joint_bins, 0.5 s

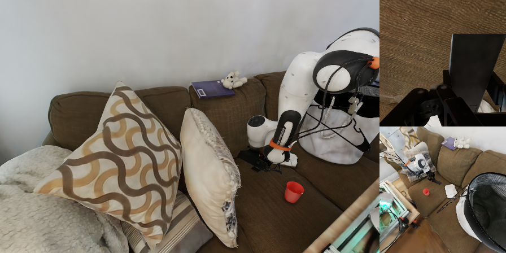R joints 24 60 -20 -117 -22 167 111, 500 -37 107, -2 -39 -92, 97 21 -12, 43. Camera 70 722 855, 69 -46 -56, -52 -85 6

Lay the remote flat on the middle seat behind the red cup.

126 151 131 147 132 130 132 8
